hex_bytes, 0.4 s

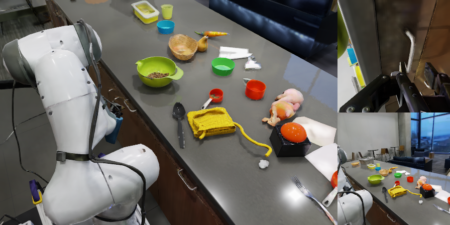R -231 856 900, 44 37 82, -36 91 -22, 33. Camera 786, 0 69 72, 100 0 0

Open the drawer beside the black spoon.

8438209CE8008008009E1
